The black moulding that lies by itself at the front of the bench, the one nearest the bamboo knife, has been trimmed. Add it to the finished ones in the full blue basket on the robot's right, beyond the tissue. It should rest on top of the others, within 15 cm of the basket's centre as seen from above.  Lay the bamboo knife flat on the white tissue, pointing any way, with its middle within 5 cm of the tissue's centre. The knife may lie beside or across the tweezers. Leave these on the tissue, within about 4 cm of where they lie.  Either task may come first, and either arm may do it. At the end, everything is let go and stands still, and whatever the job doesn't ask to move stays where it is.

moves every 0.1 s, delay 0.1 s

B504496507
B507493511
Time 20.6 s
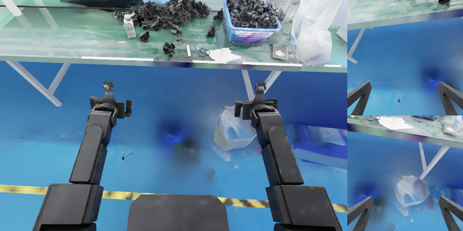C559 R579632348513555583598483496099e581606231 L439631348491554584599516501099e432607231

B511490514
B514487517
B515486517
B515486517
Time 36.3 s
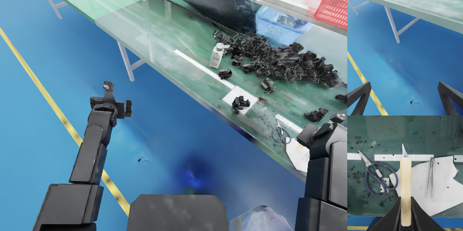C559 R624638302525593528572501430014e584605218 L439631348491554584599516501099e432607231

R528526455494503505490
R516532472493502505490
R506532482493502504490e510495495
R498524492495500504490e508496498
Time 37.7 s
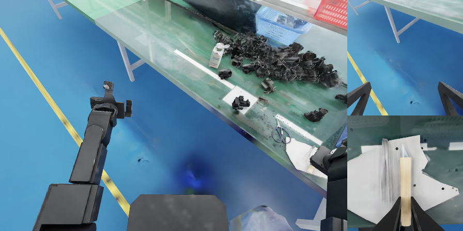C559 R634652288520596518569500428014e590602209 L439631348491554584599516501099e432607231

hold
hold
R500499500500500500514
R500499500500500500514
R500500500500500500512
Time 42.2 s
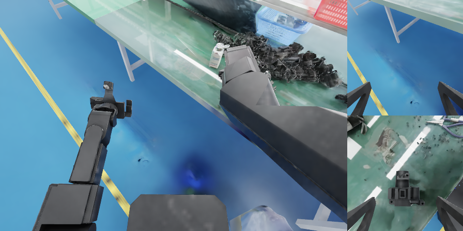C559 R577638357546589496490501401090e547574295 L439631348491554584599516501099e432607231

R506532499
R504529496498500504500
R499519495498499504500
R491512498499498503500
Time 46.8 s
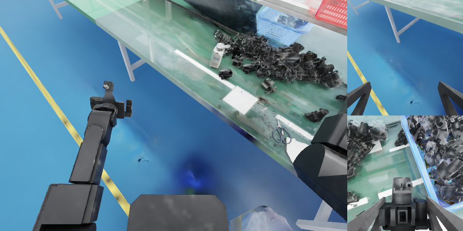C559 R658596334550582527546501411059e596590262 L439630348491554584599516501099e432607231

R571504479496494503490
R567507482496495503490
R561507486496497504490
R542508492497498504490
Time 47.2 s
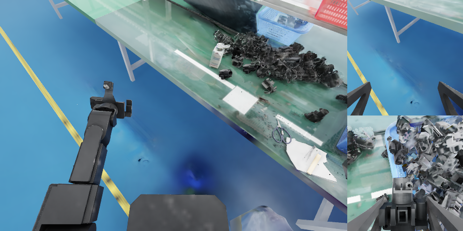C559 R686596327545584530555500416059e613581257 L439630348491554584599516501099e432607231

R528510494497499504490
R510509498498499503490
R500507500
R497502501
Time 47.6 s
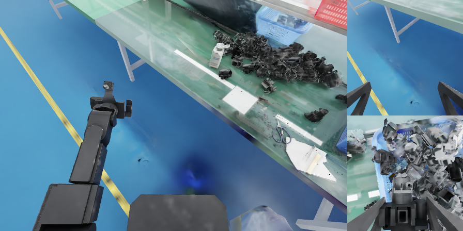C559 R696598324542586528556500417059e621573257 L439630348491554584599516501099e432607231

R497501502
R497501502
R498500501
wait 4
R502507505
R506513508
R507528509
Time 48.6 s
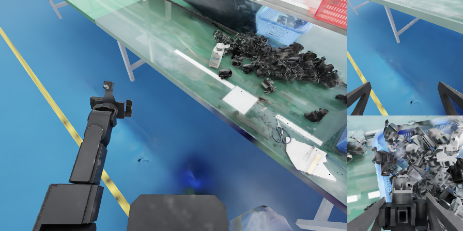C559 R697600326543586529556500417059e621572257 L439630348491554584599516501099e432607231

R509538508
R507536501497501502490
R503529496496501503490
R503518495
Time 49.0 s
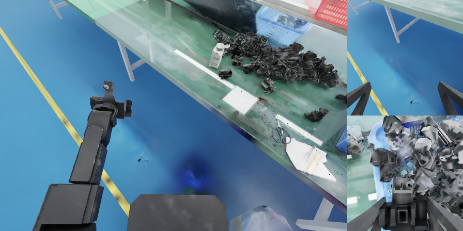C559 R698612330542586529556501417059e623568261 L439630348491554584599516501099e432607231

R504510495
R505503495
R505498496
R505495497
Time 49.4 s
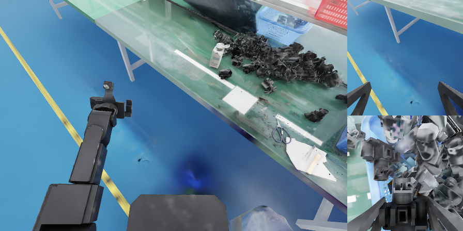C559 R698618330540587528556501417059e623566262 L439630348491554584599516501099e432607231

R506495497
R506495497
R505495497
R504496498
R502498499
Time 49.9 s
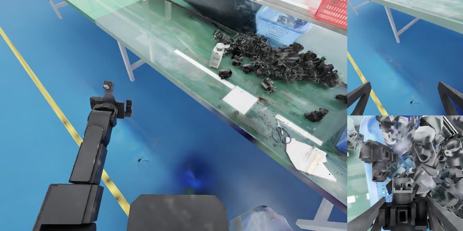C559 R699617329541587528556500417059e624566262 L439630348491554584599516501099e432607231

hold
hold
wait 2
R500499500500500500516
R500499500500500500516
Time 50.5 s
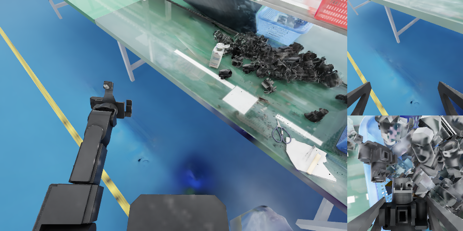C559 R699617329541587527556500417061e624565262 L439630348491554584599516501099e432607231

R500499500500500500512
hold
hold
hold
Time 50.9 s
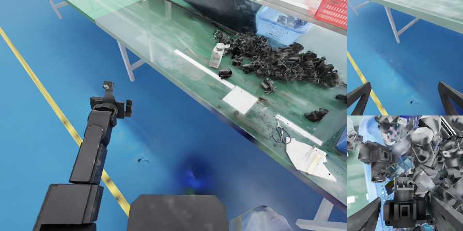C559 R699617329541587527556500417074e624566261 L439630348491554584599516501099e432607231

hold
R498490499
R497480498
R492460492502500497500
R481454484
R471457477504499496500
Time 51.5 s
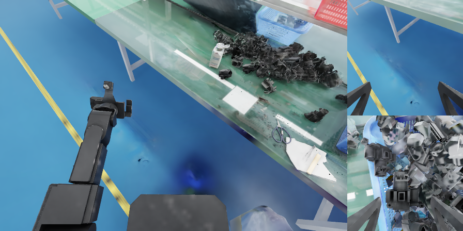C559 R696607326539589525556498417074e622570258 L439630348491554584599516501099e432607231

R466459472505499496500
R471474474504499496500
R478485483504499497500
R487494491
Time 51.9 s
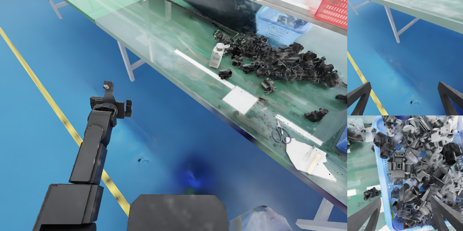C559 R685595316542587527557498418074e616583249 L439630348491554584599516501099e432607231

R494499497
R496502499
R496504499
R496504499
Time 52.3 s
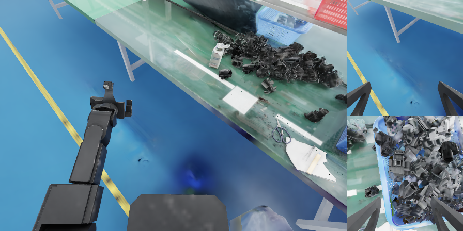C559 R684594315543586528557498418074e614584247 L439630348491554584599516501099e432607231

R496504499
R497503499
R498501500
hold
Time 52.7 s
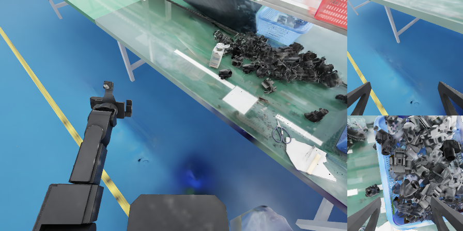C559 R683595314542586529557500418074e614585247 L439630348491554584599516501099e432607231

hold
hold
hold
hold
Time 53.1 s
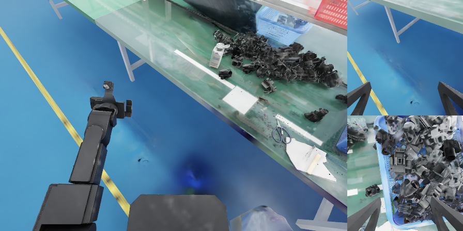C559 R683595314542586529557500418074e614585247 L439630348491554584599516501099e432607231

hold
hold
hold
hold
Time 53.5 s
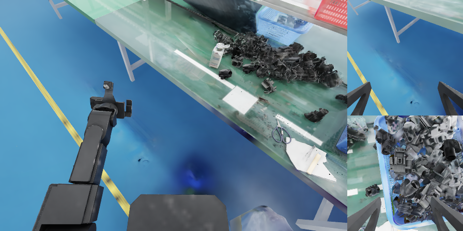C559 R683595314542586529557500418074e614585247 L439630348491554584599516501099e432607231

hold
hold
hold
hold
